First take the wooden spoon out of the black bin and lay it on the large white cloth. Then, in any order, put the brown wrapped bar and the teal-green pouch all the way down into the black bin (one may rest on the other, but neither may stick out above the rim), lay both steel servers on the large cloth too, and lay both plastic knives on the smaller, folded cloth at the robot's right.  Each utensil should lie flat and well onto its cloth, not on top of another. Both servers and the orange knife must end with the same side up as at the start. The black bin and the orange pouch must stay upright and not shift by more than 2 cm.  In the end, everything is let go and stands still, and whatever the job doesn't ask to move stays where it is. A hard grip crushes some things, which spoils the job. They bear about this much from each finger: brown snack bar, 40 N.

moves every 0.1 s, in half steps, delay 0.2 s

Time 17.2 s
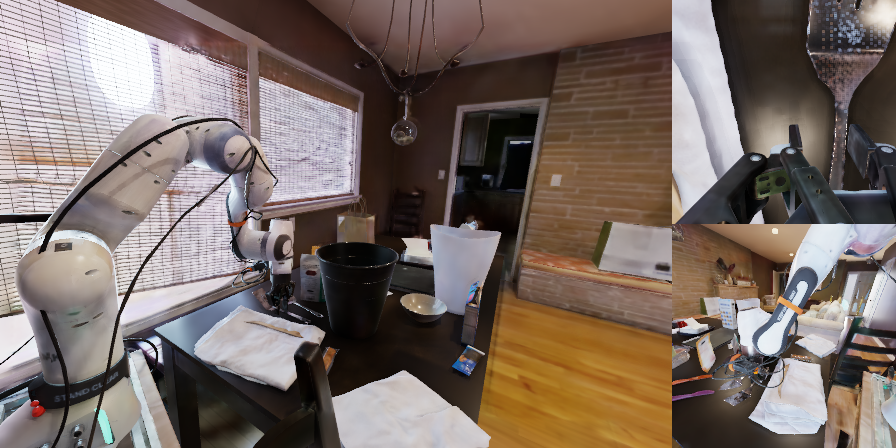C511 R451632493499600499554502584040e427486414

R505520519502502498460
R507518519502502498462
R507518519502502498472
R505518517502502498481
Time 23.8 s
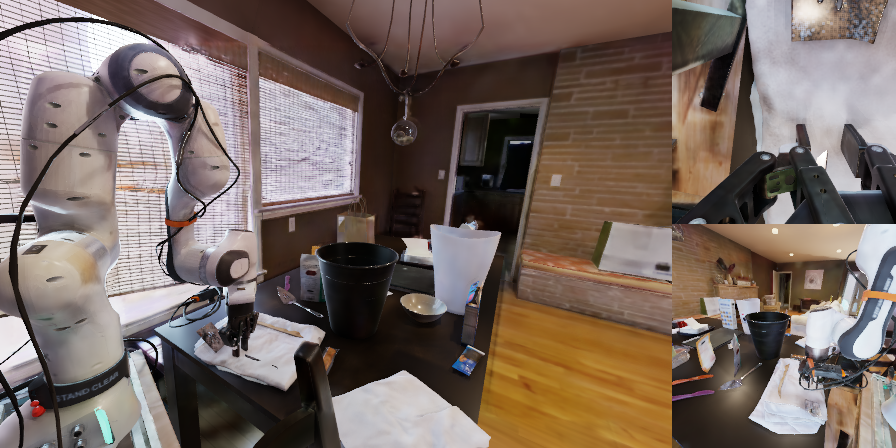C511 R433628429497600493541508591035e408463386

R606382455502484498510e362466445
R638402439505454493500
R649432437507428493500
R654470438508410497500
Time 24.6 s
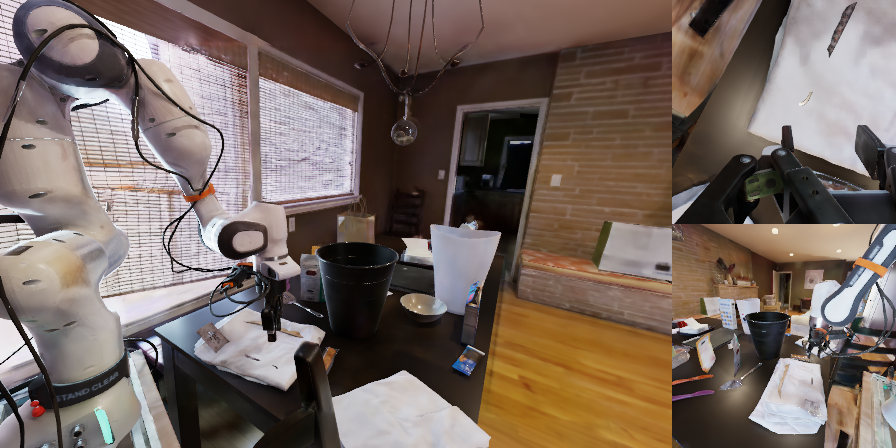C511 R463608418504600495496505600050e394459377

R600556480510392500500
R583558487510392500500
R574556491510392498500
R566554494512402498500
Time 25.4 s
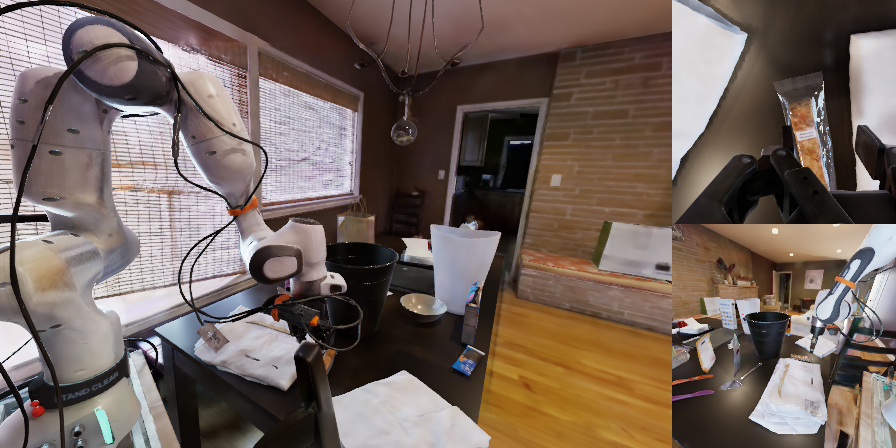C511 R487616409505600505413501550050e416464375

R524524510508482501500
R520518511508490499500
R516516509506494499500
R513514506506496499500
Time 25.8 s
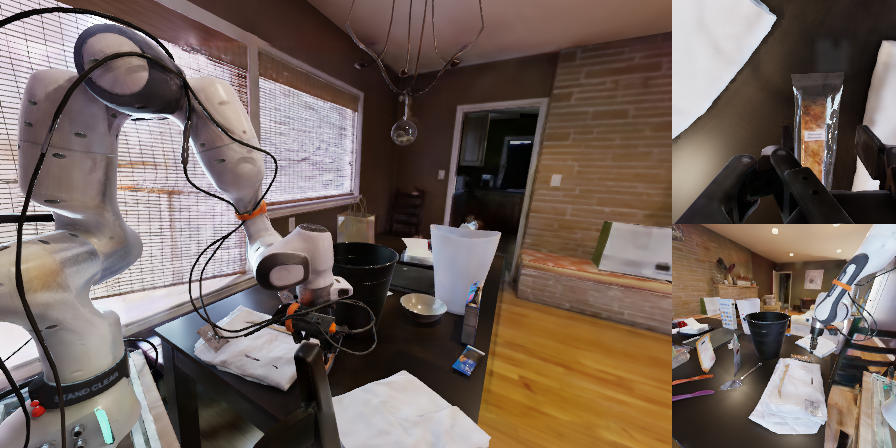C511 R490618409503600507407501536050e421466373

R515514505506498499500
R513514504506498499500
R511512502
R506508501
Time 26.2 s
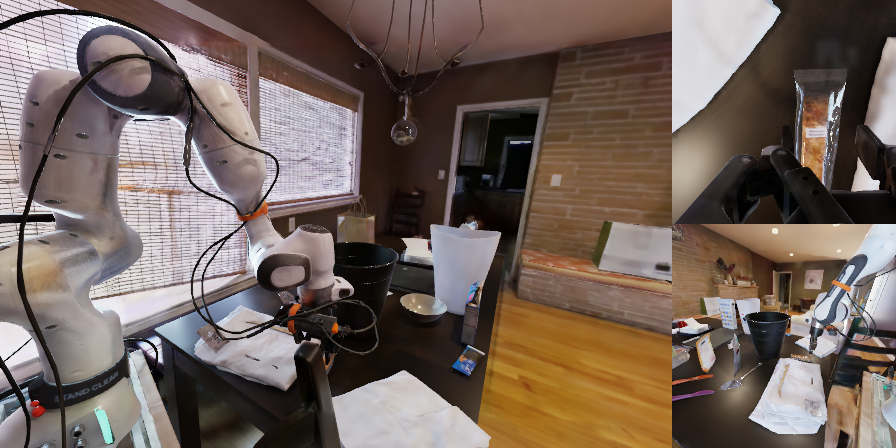C511 R491619409504600509406501534050e423467373

R502504502
hold
R498496502
R498496500
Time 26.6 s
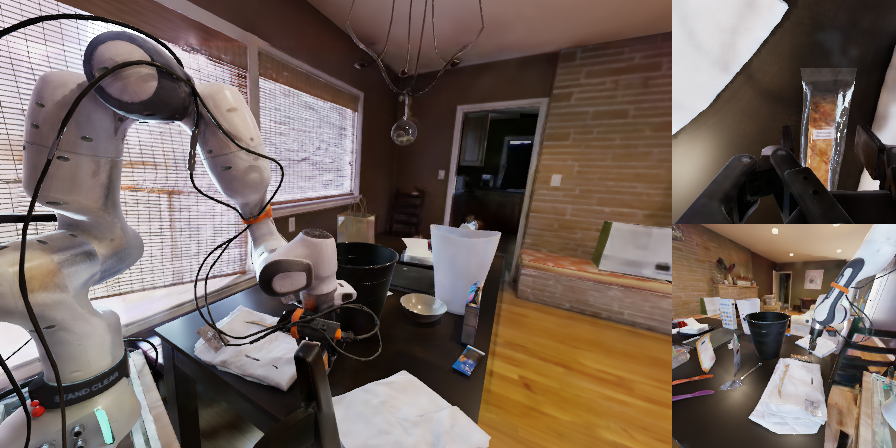C511 R492621409504599510406500534050e425468372

R498496498
R498496498
R498496498
R498496498
R498496498
R498496498
R498496498
R498496498
R498496498
R496498499
R496500499
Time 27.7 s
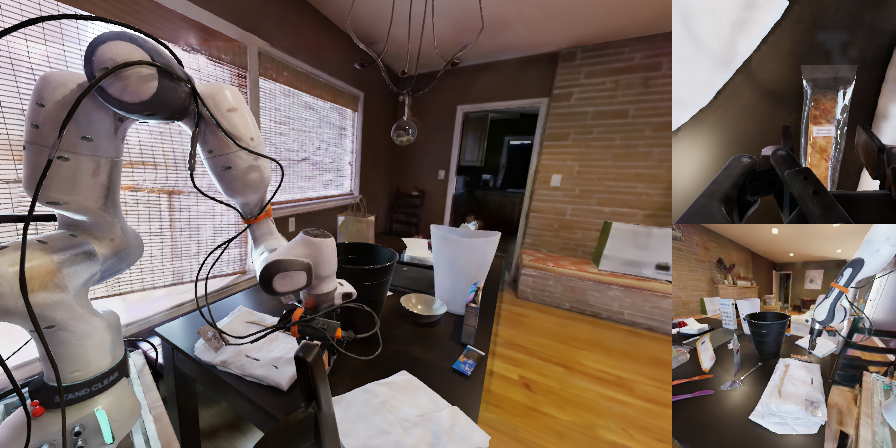C511 R492620410504599510406500534050e425468372

R493500497
R496500499
hold
hold
hold
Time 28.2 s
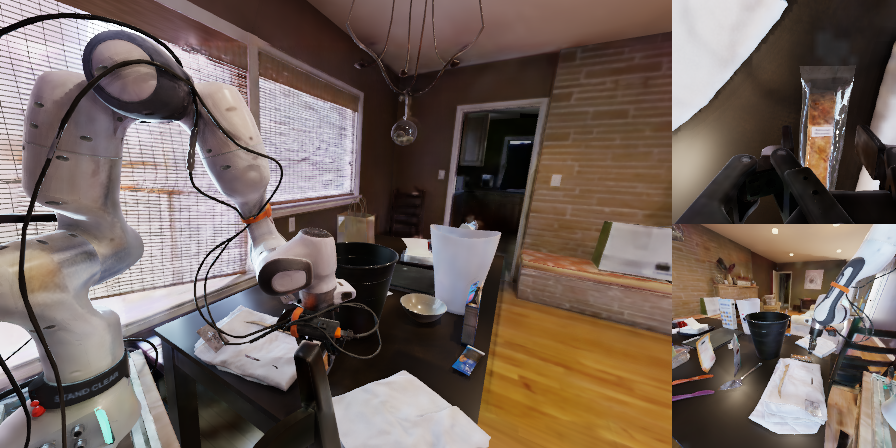C511 R492620410504599510406500533050e424467372

hold
R496518501
R490536502
R492550503
R497562507
R503564508
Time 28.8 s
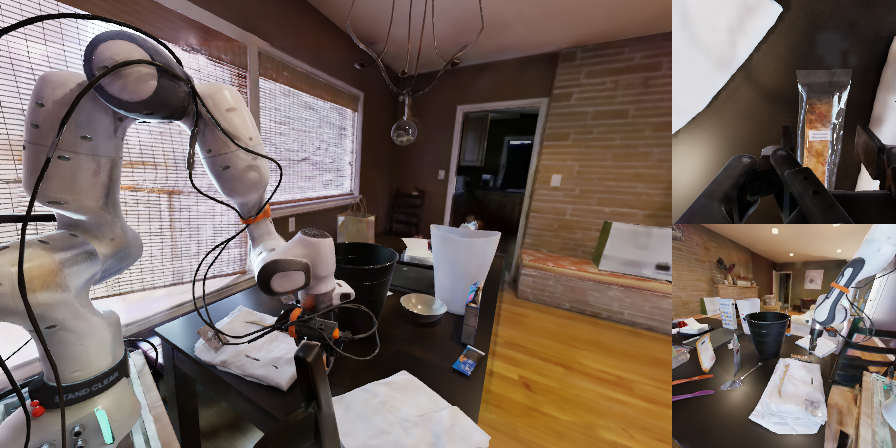C511 R490621409503599509406500534050e425468373

R505562507
R510552508
R514542510
R516530511502498500460
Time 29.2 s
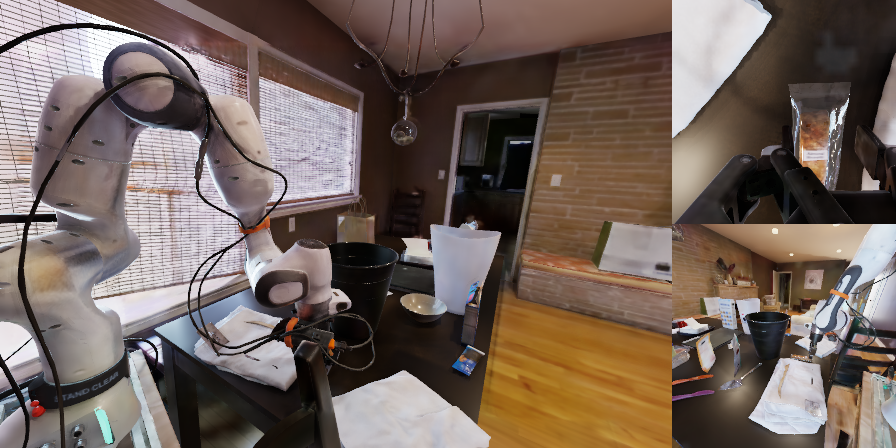C511 R489627409503600509406500535050e429470374

R516524511502498500460
R516518509502498500460
R516518507502498498462
R514518508502498498471
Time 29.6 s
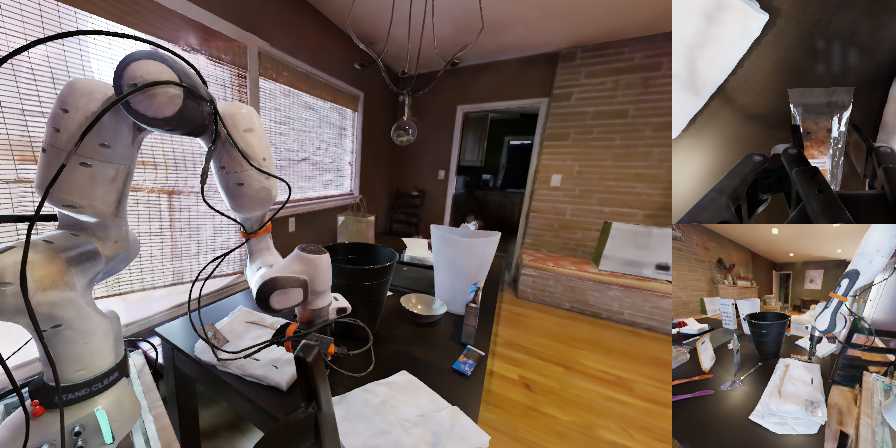C511 R489630409503600509406500535034e431472374

R514518508502498500479
R511518506502498500479
R509516506502498500479
R507518505
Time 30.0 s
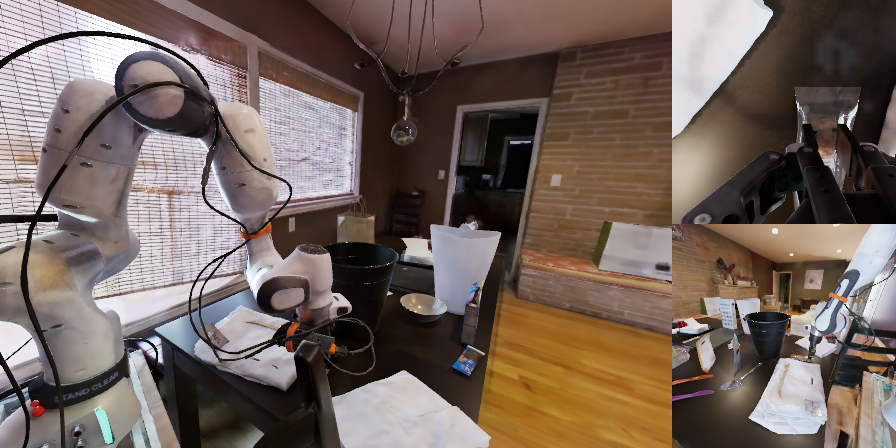C511 R489630410504600509406500534022e432472374

R507518503
R505518503
R505518503
R505518503
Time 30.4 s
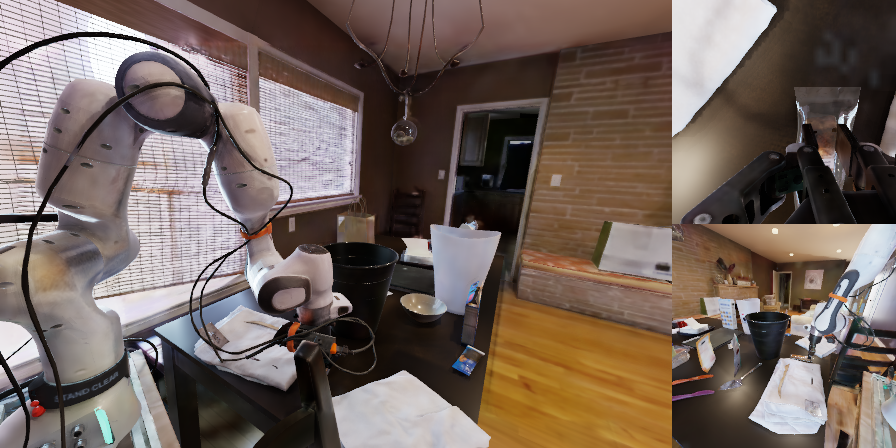C511 R490630410504600509406500534022e431472374

R505516503
R505516503
R505516503
R505516503
R505516503
R505518503
R505516503
R502500500
R501484496
R498438488
R493394483
R490342479496498503490
R484306476492496501490
R478288478488496502490
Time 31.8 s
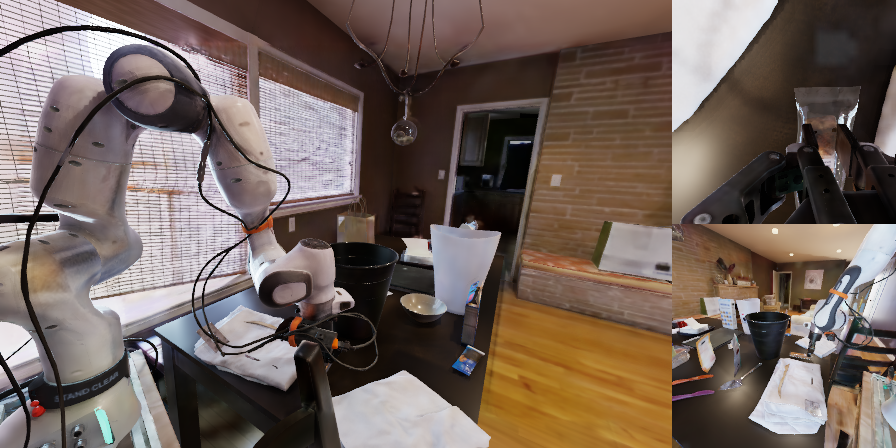C511 R491624411503599512407499535022e427469372

R472282481488494500490
R473284484488494500490
R476290488490494500490
R479294498492496501490
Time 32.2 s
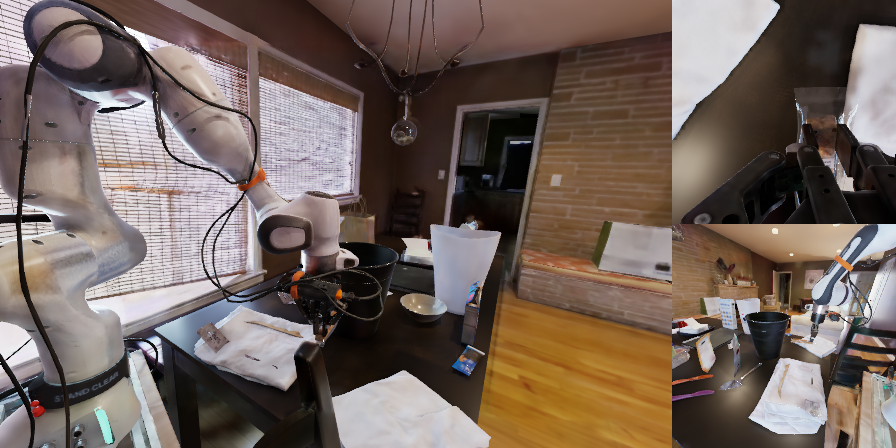C511 R491596409502600508407499536022e402460375

R485300507494496503490
R500314536495496505490e445502500
R518328566495496505490
R541372606495498505490
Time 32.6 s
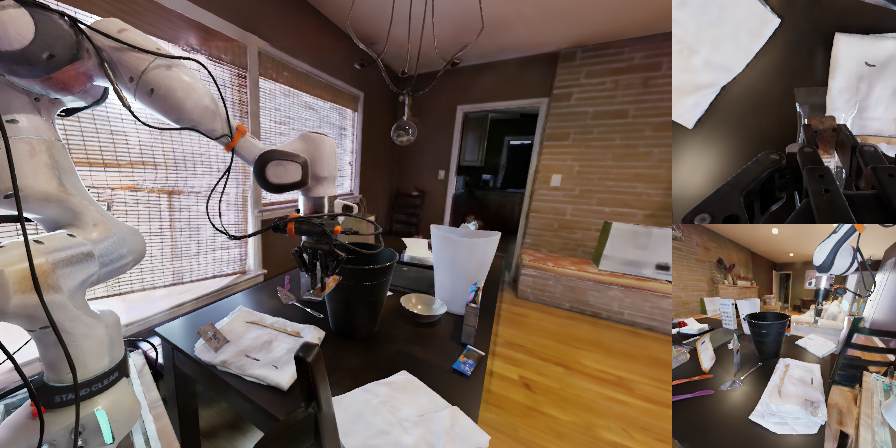C511 R490565409502600502406501535022e381459378

R562412635495498505490
R581458658495498507490
R591490673496498511490
R598514678498500513490
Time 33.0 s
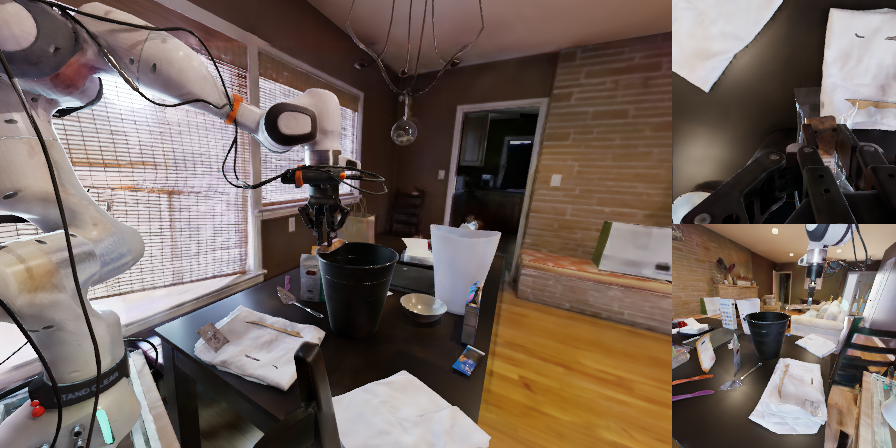C511 R494544423505600499406505534022e383459379

R603528679500500512490
R601560669496502511490
R595586658492502512490
R574630623479504510490
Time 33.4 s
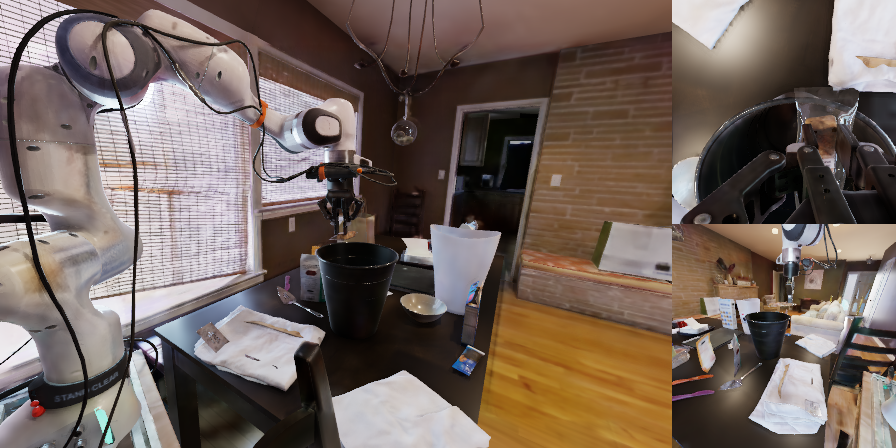C511 R506544447505600495406507533022e407462380

R556660590471504509490
R538682552465504506490
R523688528464504504490e588616594
R516686511468504504490
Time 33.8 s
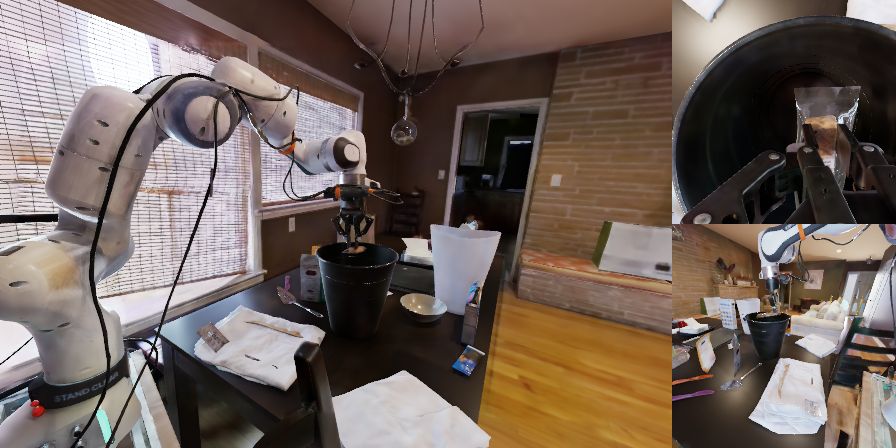C511 R515563464503599484406509533022e432476388

R513680504472504503490
R513664502482502503490
R513654504490502502490
R515624505
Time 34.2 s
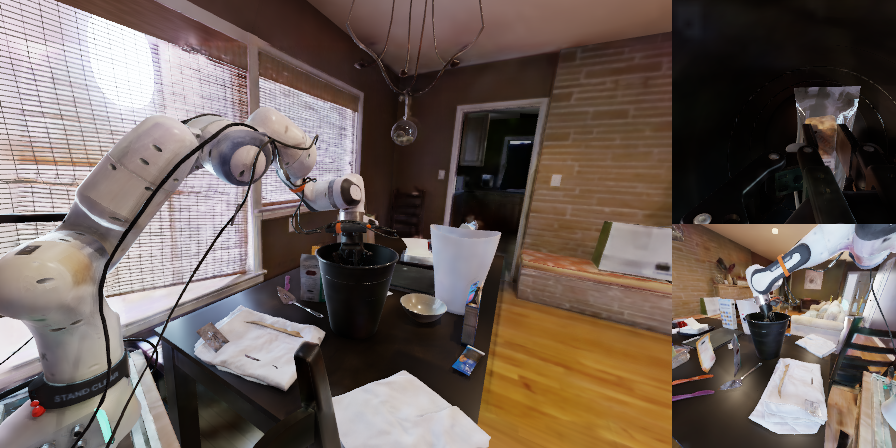C511 R515595466502594466407514533022e443491400

R515596505
R514566508
R512544508
R510524508
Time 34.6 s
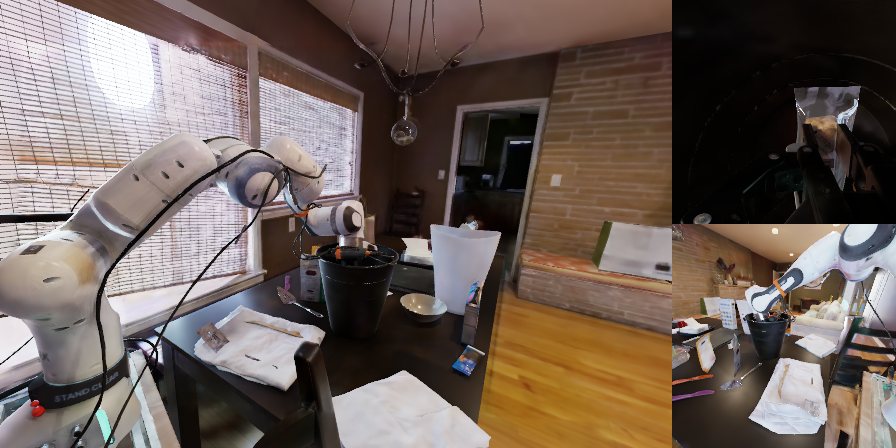C511 R516612465501593464407514534022e448500404

R510510508
R508504509
R507502507
R507504505
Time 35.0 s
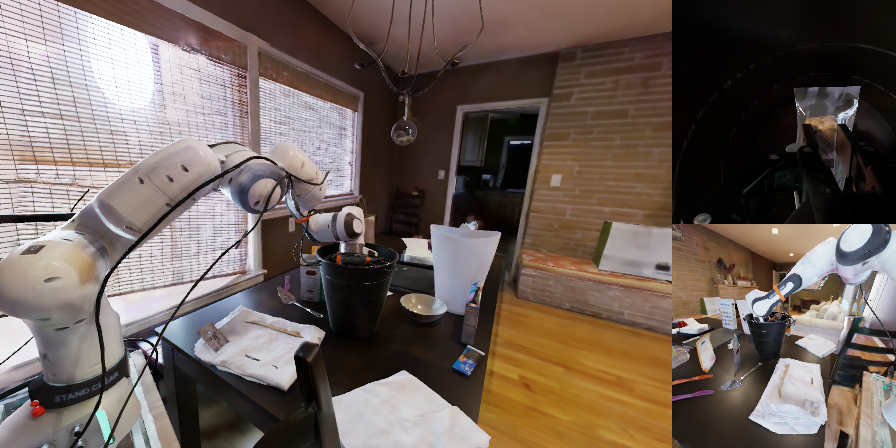C511 R516616466501593464407514534022e449502405

R507504505
R507504503
R505504503
R502504502
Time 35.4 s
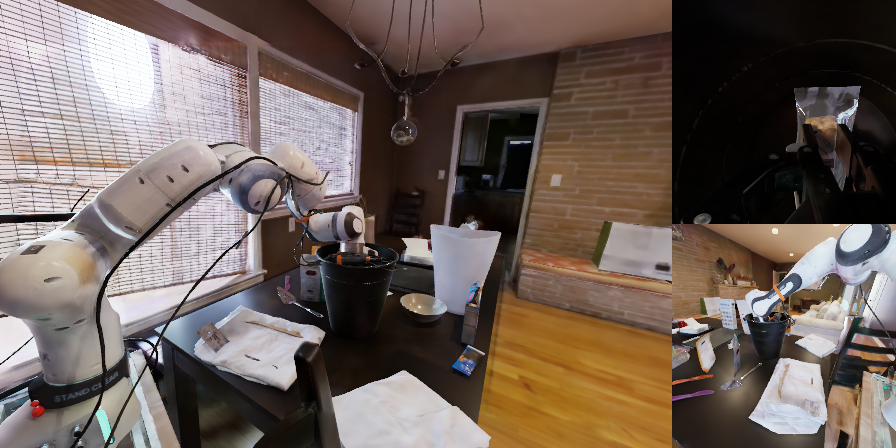C511 R517616466501593464407514534022e449503405

hold
hold
hold
hold
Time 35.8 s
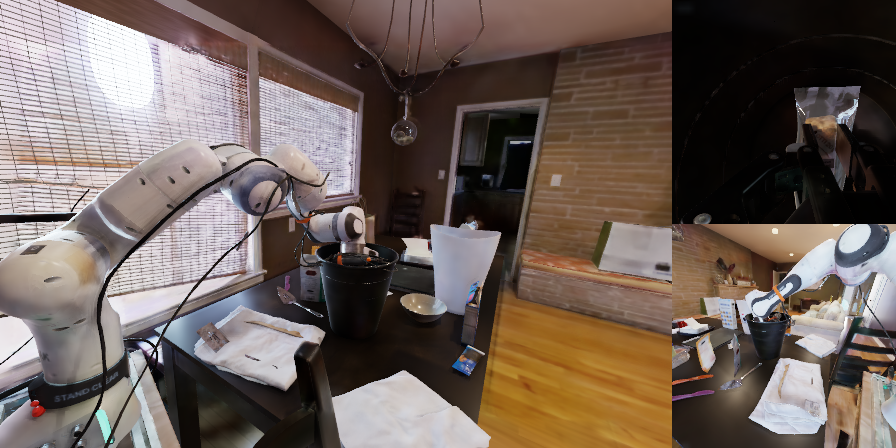C511 R517616467501594465407514534022e449503405

R500498500500498502524
R500498500500498502524
R500498500500498502524
R500498498500500500517
R498460498500500500508
